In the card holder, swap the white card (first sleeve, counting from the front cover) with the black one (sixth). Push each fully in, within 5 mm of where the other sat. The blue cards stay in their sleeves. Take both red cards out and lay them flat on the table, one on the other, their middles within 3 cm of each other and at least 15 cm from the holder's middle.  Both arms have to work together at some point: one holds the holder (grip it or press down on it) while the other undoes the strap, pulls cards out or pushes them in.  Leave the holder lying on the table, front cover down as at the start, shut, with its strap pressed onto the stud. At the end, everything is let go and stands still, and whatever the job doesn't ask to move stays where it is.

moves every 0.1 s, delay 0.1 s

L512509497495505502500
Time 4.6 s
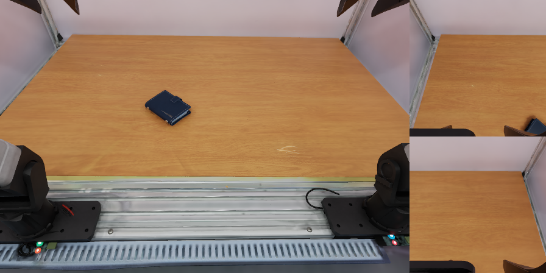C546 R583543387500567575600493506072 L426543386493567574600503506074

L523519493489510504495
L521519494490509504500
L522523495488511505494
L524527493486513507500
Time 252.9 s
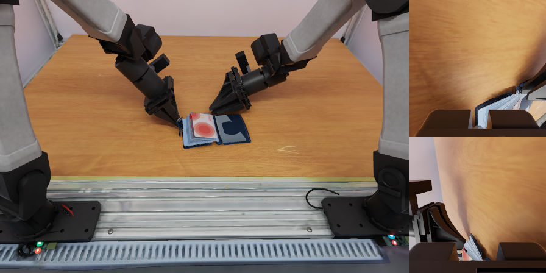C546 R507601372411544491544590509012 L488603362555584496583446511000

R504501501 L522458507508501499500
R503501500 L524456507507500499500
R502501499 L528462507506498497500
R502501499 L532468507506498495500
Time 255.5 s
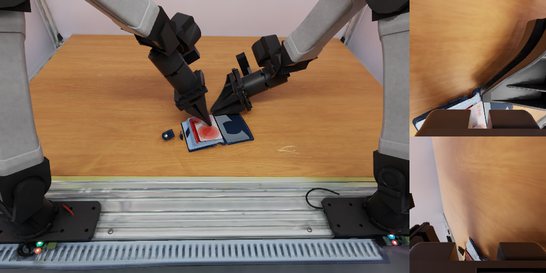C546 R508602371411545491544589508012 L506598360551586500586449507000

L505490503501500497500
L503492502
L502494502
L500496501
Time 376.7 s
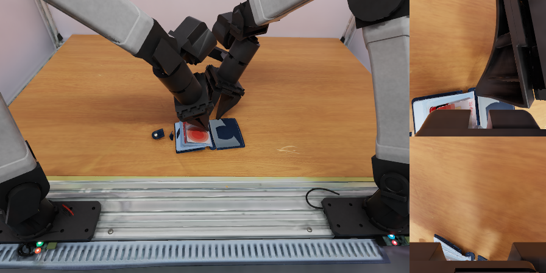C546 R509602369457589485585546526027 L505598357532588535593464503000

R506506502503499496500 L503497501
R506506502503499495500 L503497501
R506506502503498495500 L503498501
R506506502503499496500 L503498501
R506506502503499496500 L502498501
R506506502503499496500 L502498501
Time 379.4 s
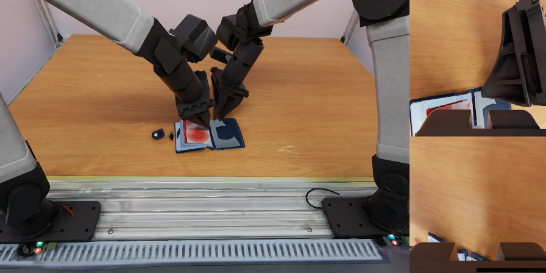C546 R511603368457589485586546521012 L505597357533587536593463503000

R474473501501506518489
R477470498499506517500
R480470497499504515500
R482472497499502512500
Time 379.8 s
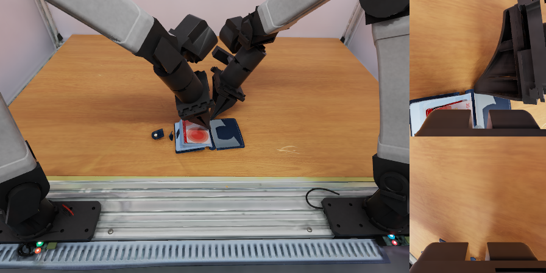C546 R507604369446583489582555515000 L505597357533587536593463503000

R483474497500501510500
R483476498501500509500
R483478499502499508500
R485478499502499507500
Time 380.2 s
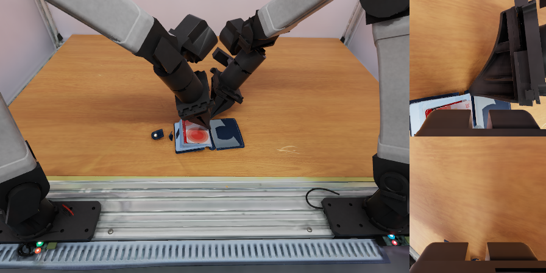C546 R505604368443581489580558512000 L505597357533587536593463503000

R487478499502499507500
R489478501502499507500
R490478501502499507500
R490478501502499507500
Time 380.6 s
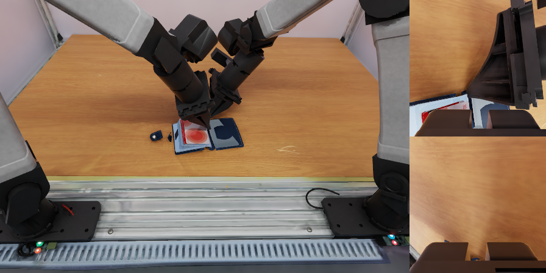C546 R504604367443581489580558512000 L505597357533587536593463503000

R490478501502499507500
R491479501502499506500
R492480502503499505500
R494482504503499504500
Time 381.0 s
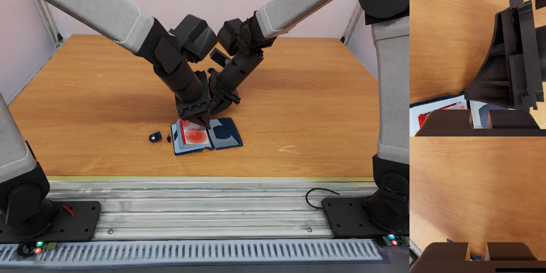C546 R503603367441580488579560512000 L505597357533587536593463503000

R496485505503500503500
R498490505502500502500
R499495505
R499498505
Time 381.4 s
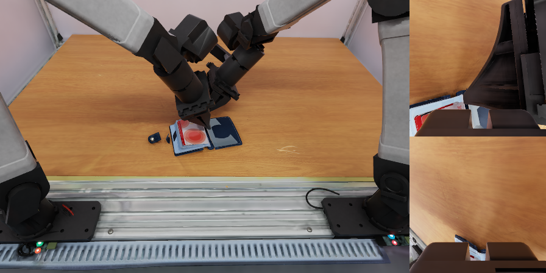C546 R501599366438578488577563514000 L505597357533587536593463503000

R500499505
R500499504
R501500503
R501501502
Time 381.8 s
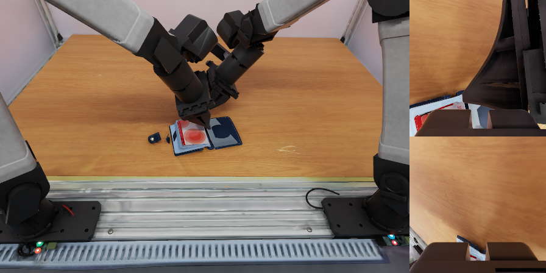C546 R501599367438577489576563514000 L505597357533587536593463503000

R501501501
R501502500
R501503500
R501502500
R501502500
R501502500
R501502500
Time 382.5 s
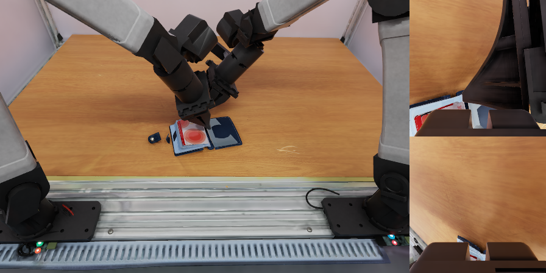C546 R501598367438578489576563514000 L505597357533587536593463503000

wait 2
R496501498500497500500 L497500499501499499500
R493500497500495500500 L495500498502498498500
R493501498501495500500 L494500497
R491504496500493500500 L490503495
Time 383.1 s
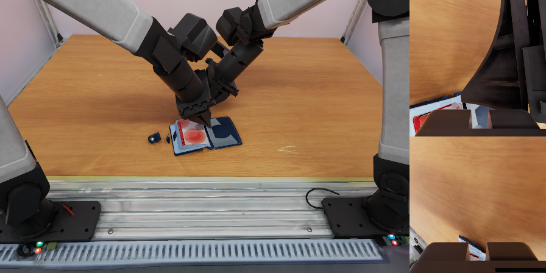C546 R500597368438578489576563516000 L506596357535586537592461503000

R492508493499492499500 L488506495501498500500
R491509494499492500500 L487506495
R494513494498493500500 L488507496
R496516494498495500500 L491508498
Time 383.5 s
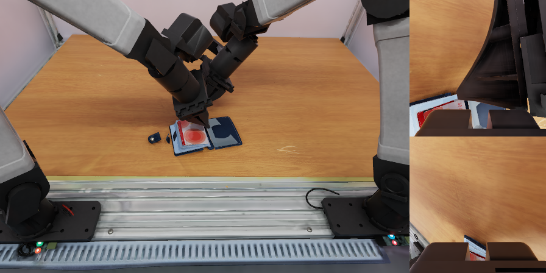C546 R498596368439578488575562521000 L505596356536585538592460502000

R498515494497496500500 L491509499
R498513493497497500500 L491509499
R498511494497497500500 L491509498
R498510494497498500500 L491508498
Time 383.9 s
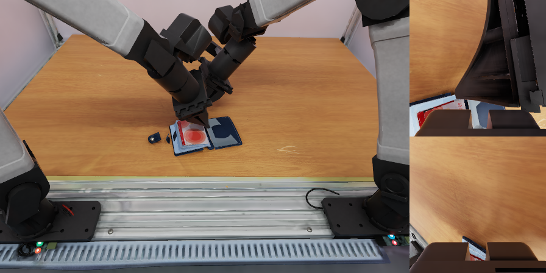C546 R498597368439578486575562522000 L505596356537585539591459502000

R498510494498498500500 L491508498
R498510494497498500500 L491508498
R498509495498498500500 L493506499
R499506497 L496503500
R499502499
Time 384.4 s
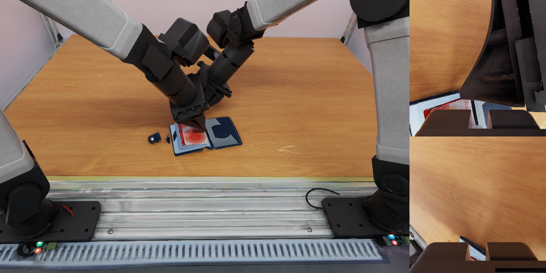C546 R497599367440578484575562521000 L503598356535585538592460503000

hold
hold
hold
hold
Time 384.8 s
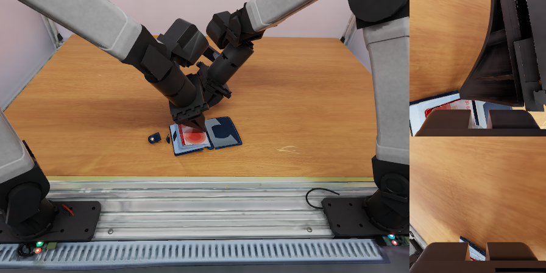C546 R497599367440578484575563522000 L503598356535585538592460503000

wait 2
R501502499
R501503499
R502504498498500499500
R502506497
R502506497
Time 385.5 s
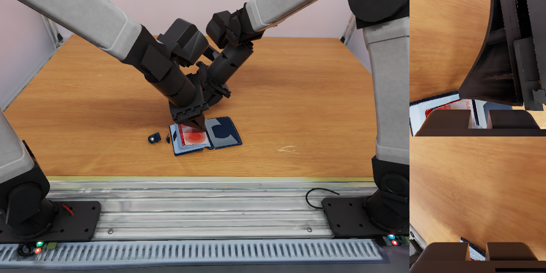C546 R497599367439578484574563523000 L503598356535585539592460504000

R502505497
R503505497
R503507497
R504508496498500497500
R505510496498500497500
R505511496498500496500
R506512495497500496500
R507514495497500496500
R507515495497500495500
R507515495497500495500
R507514495498500495500
R507514495498500495500
R507514495497500495500
R507514495498500495500
R507514495498500495500
R507513495498500495500
R507513495498500495500
R506513495498500496500
R506513496498500496500
R506513495498500496500
R507513495498500496500
R507513495498500495500
R507513495498500495500
R506513495498500496500
R506512495498500496500
R507513495498500496500
R507513495498500495500 L499501500
R507513495498500495500 L498501499
R507513495498500496500 L498502499
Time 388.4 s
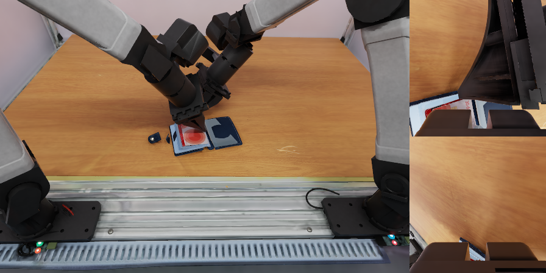C546 R497600367439577483574563522000 L503598356535585539592460504000

R506512496498500496500 L499502499499500500500
R507513495498500495500 L500502500
R507513495498500495500 L500503499499500501500
R506512496498500496500 L500503499
R506512496498500496500 L500503499
R506512495498500496500 L499504498
R506512495498500495500 L499506498
R507512495498500495500 L498507497498500502500
R506512496499500496500 L497508496498500502500
R506512496499500496500 L497509495497500503500
R507512495498500495500 L496510494497500503500
R507512495498500495500 L496511494497500503500
R506512496499500496500 L495512493496501504500
R506512496499500496500 L495512493496501504500
R507512495498500495500 L496512493497501504500
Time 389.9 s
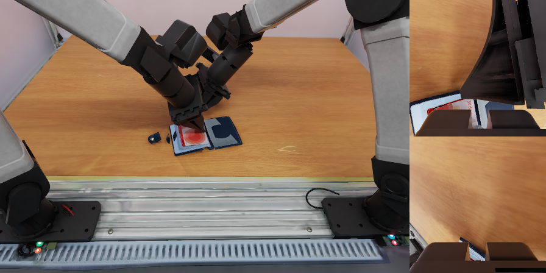C546 R497600367439577483574563522000 L502598356535585539592460505000

R507512495498500495500 L496512493496501504500
R506512496499500496500 L496512493496501504500
R506512496499500496500 L496511493496501504500
R507512495498500495500 L496511493496501503500
R507512495498500495500 L496511493497501503500
R506512496499500496500 L496511494497501503500
R506512496499500496500 L495511495497500504500
R507512495498500495500 L495510495497500503500
R507512495498500495500 L495510496498500503500
R506512496499500496500 L495510495498501503500
R506512496499500496500 L495510495498501503500
R506512495498500495500 L495510495498501503500
R506512495498500495500 L495510495498501503500
R506512496499500496500 L495510495498500503500
R506512496499500496500 L495510495498500503500
R507512495498500495500 L495510496497500503500
R506512495499500495500 L496510496497501503500
R506512496499500496500 L498511496497501503500
